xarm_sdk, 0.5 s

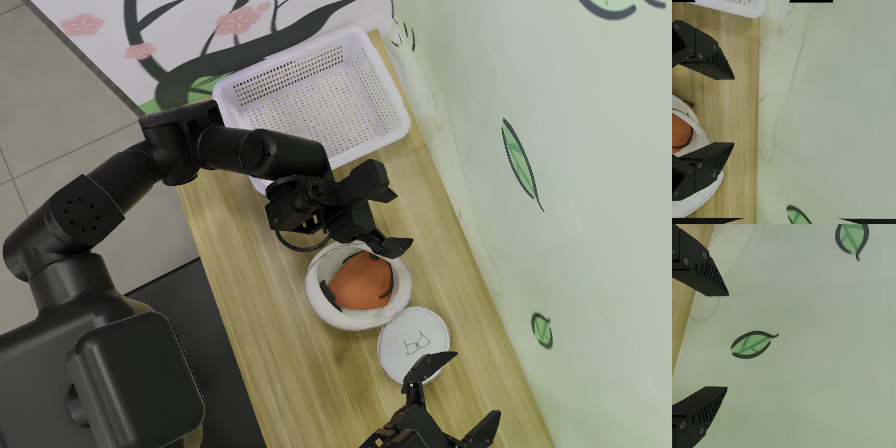R 485 -230 267, 95 16 -27, 17 -99 0, 108. L 491 64 212, 61 -24 -75, -16 -97 18, 83. Camera 316 -38 1243, 7 14 -99, 90 -44 0
right.set_servo_cartesian([484.6, -230.4, 266.6, -179.6, -74.1, 9.1])
right.set_gripper_position(850)
left.set_servo_cartesian([490.6, 64.1, 212.0, 166.5, -39.2, -0.7])
left.set_gripper_position(652)

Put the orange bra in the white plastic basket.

left.set_servo_cartesian([445.9, 24.4, 191.9, 169.5, -24.7, 1.8])
left.set_gripper_position(618)
